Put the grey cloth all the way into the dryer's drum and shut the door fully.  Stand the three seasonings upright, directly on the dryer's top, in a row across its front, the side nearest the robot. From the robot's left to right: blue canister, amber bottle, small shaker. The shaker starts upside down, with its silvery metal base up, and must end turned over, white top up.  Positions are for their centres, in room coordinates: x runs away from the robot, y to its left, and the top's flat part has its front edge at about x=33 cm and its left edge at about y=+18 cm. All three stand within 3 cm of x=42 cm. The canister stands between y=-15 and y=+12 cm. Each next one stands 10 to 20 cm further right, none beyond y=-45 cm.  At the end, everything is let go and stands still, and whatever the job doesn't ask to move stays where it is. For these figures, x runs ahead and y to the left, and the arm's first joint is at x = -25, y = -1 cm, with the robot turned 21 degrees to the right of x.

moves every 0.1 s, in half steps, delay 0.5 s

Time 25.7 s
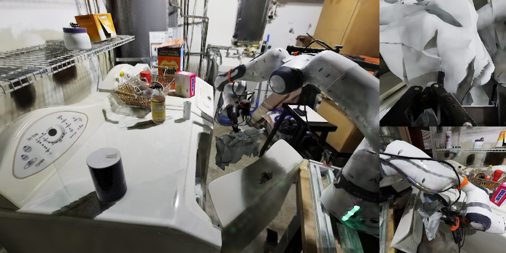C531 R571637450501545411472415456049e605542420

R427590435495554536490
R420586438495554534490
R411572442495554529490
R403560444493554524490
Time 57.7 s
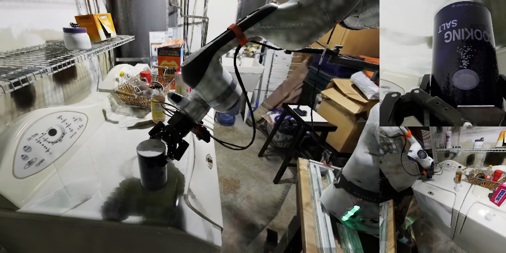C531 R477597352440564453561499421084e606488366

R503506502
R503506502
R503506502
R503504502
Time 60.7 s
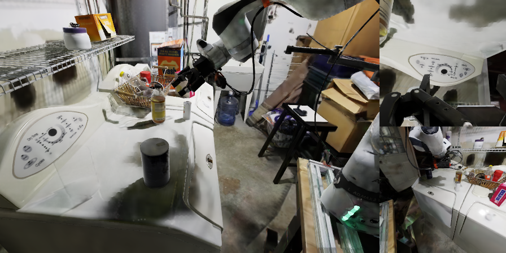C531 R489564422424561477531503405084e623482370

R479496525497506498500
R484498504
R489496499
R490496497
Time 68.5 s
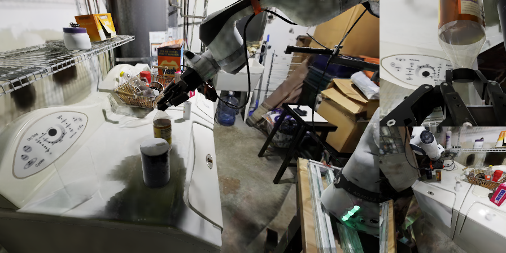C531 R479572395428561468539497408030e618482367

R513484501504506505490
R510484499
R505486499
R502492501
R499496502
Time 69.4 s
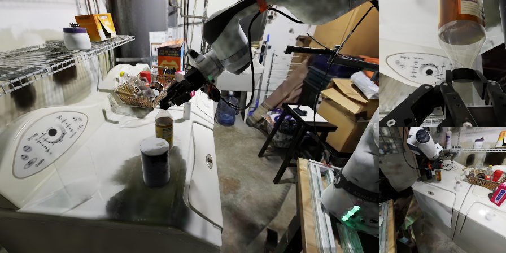C531 R481570395425560472535500406030e621481364

R496502500
R496502500
R496512500
R496520500
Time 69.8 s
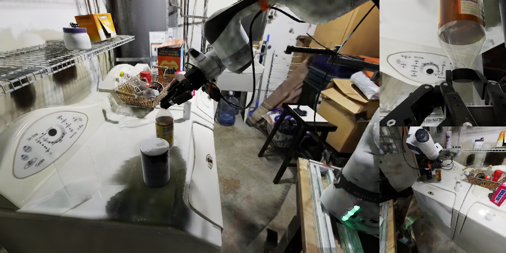C531 R482570395425560472535501406030e621481364

R496520500
R496516502
R496510502500500500540
R496504502500500500540
R496500502500500500540
R499504502501500498540
R502510501499500497536
R503512499499500497528
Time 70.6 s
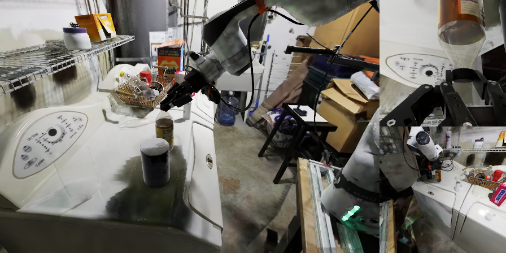C531 R482572395425560472535500406030e621481365

R503512499499500497518
R503512499499500497510
R503510499
R503508499
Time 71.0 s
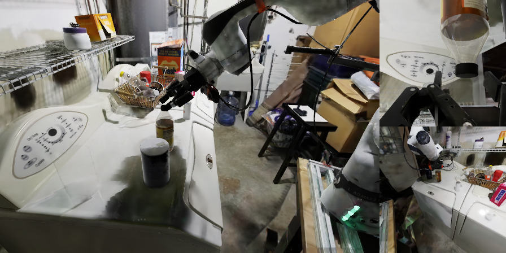C531 R481571395425559472535501406061e620481365

R502506501
hold
hold
hold
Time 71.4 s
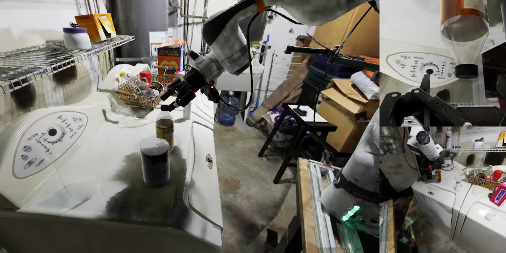C531 R481572395425560472535500406084e620481365

hold
R533476514498500499500
R566450526494502499500
R580454537469508498500
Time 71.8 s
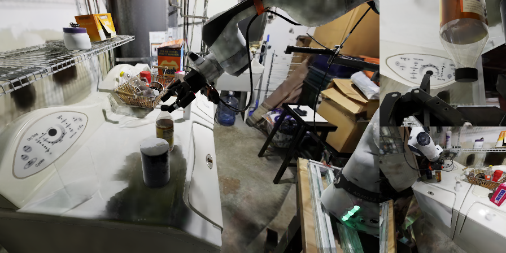C531 R481573395425560472535500406084e620481365

R585462537445512499500
R579484536425516499500
R565498535415520500500
R552506534408522500500
R540508534408524500500
R533510539406524499500
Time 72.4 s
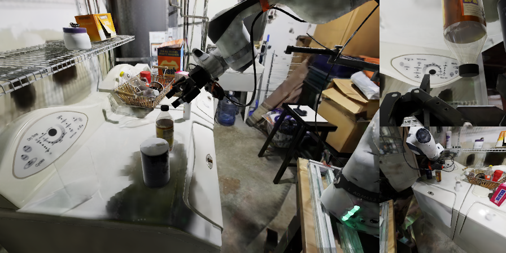C531 R488569401425558468532489406084e624480365

R527512545406524499500
R524512551406524499500
R523512557406524499500
R520514562406522499500
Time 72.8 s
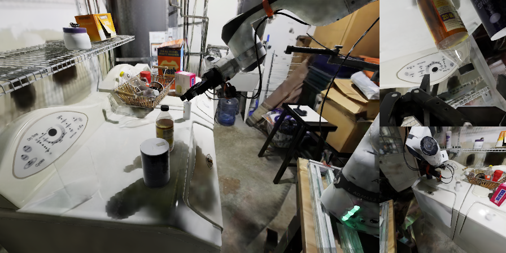C531 R499571407422543454521450416084e626481370

R520516566405522497500
R516518573405522497500
R513518579405522497500
R511520582406522495500
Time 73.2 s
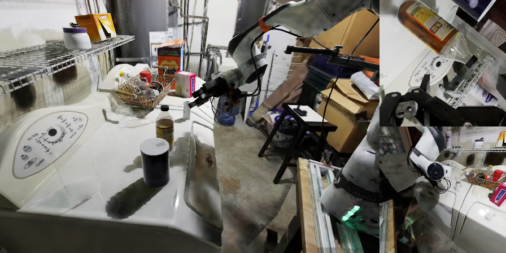C531 R505574412419527448511420442084e624484378

R512520583406522495500
R513522586406522495500
R515520587408522496500
R517522588408522496500
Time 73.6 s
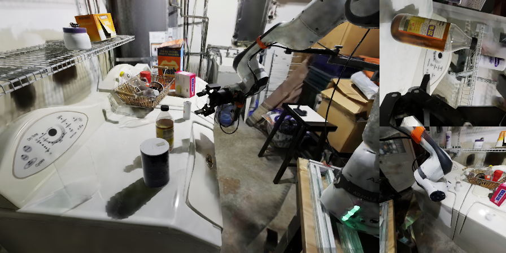C531 R511580421413505451500401490084e621490390

R517524588410522497500
R518528586411522498500
R516532585413522499500
R514536584415522500500
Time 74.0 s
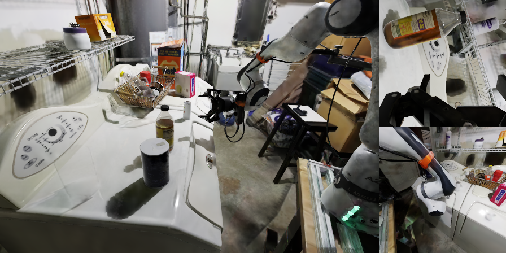C531 R514586429409492460494405531084e620496399

R513538581417520501500
R512542580419520500500e496542535
R509546581421520501500e496542532
R508548583423520502500
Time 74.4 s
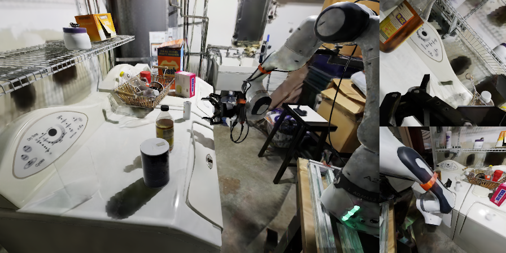C531 R518592440405484475494428569084e621502406

R508554583426520501500
R505538567448516503500
R501522551469512501500
R495506536486508501500
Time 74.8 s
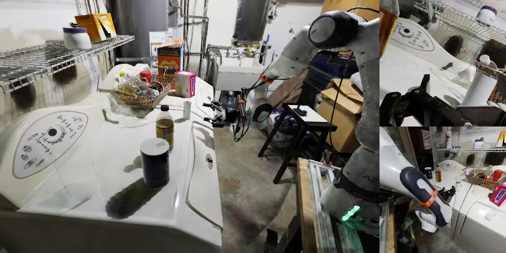C531 R521600449402481490498463593084e622507411

R492496530493508500500
R492494526496508502500
R493494524497508501500
R496496519499506502500
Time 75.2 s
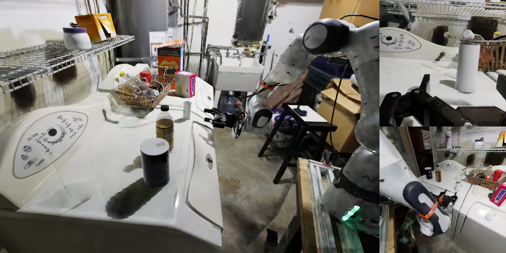C531 R523608456402481503504495600084e621512415

R499498513
R500500507
hold
hold
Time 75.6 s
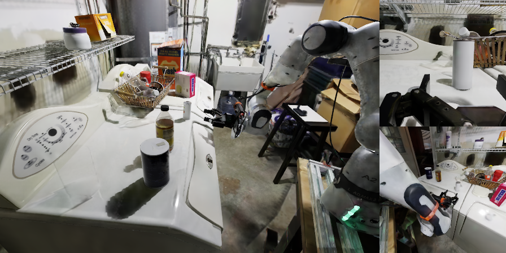C531 R522608459402481505506500600084e621513415

hold
hold
hold
hold
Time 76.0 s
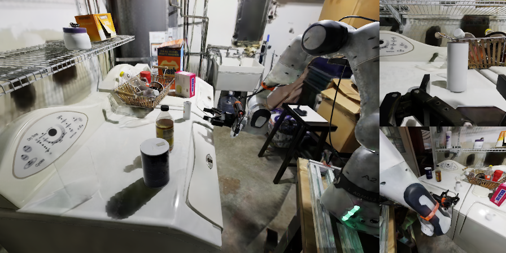C531 R522608460402480507507500600084e621513415

hold
R466498503
R433498508
R409498510
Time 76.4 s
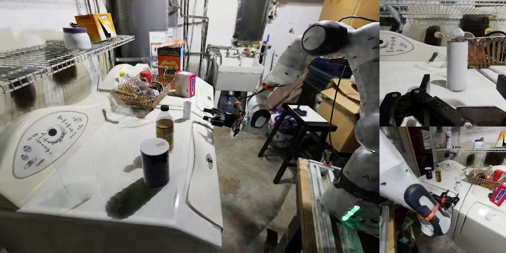C531 R522608460402480507507500600084e621513415

R397498508
R407498505
R423498506
R448500507
R467502506
R483504506
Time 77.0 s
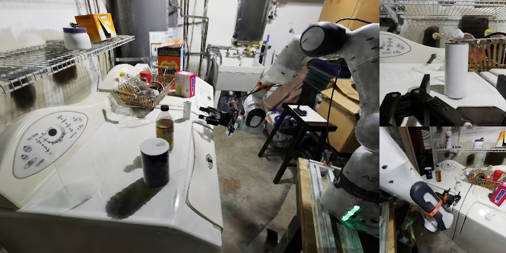C531 R514607462402480508508500600084e619515416

R491506504
R495506501
R494504499
R494504499
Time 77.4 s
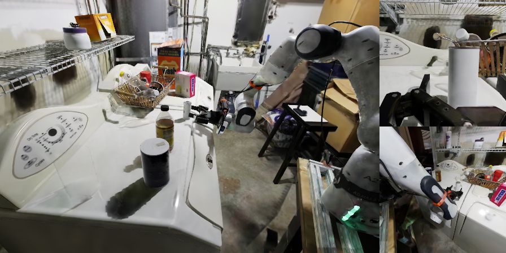C531 R503606462402479507507499600084e615517415

R494502499
R497502498
hold
hold
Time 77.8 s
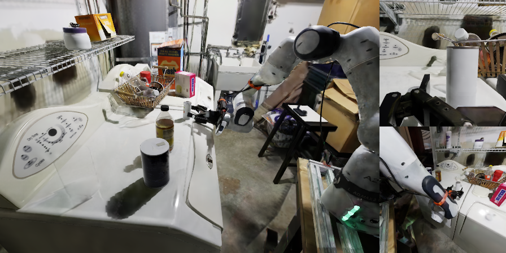C531 R502606463402479507508499600084e614518415

hold
hold
hold
hold
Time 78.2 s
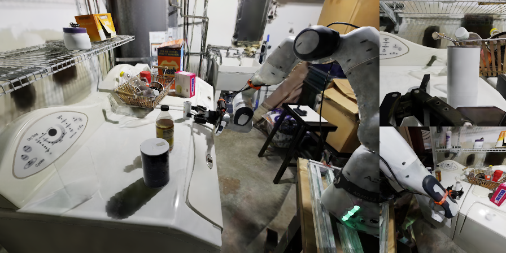C531 R501606463402480507507500600084e614518415

hold
hold
R498498499
R496496500
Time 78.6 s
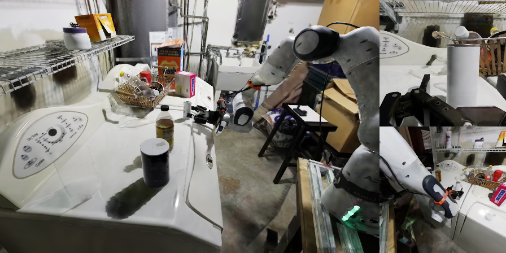C531 R502607463402480507507500600084e613518415

R496496500500500500460
R496498500500500500460
R497498501500500500460
R500500500500500500460
R500500500500500500460
R500500500500500500460
R500500500500500500460
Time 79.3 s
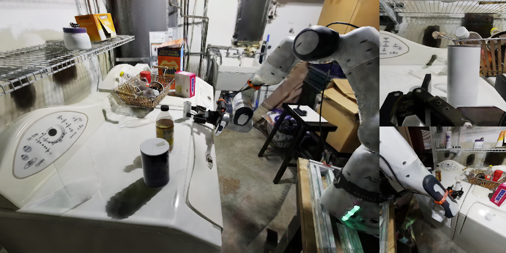C531 R501606463402480507507500600076e613518415

R500500500500500500460
R500500500500500500460
R500500500500500500460
hold
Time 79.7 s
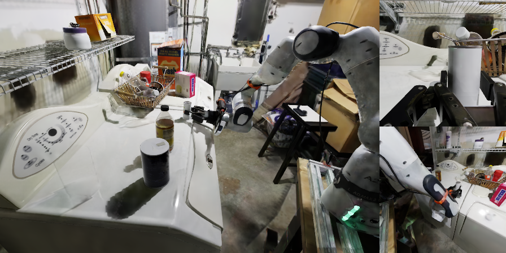C531 R501606463402480507507500600041e613518415

hold
hold
hold
R504470500504500500490
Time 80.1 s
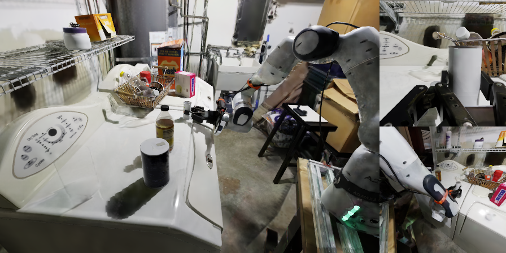C531 R501606463402480507507500600041e613517414

R510440499508502498490
R504432489538504494490
R498432476566506489490
R493444459591506485490
R490458448604506483490
R488468445611506483490
R489472443614506482490
R490474446616504483490
R491474447615504485490
